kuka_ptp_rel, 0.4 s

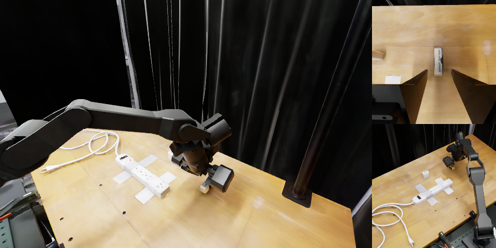R joints -28 146 128 -49 -11 -25, 528 -245 67, 42 -1 -91, -1 -100 1, 48. Camera 206 -429 438, 70 57 -44, 63 -78 0

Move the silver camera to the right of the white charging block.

PTP_REL {A1 -0.10, A2 -0.80, A3 -0.22, A4 -0.44, A5 -0.03, A6 -0.02}
GRIP(47.0)
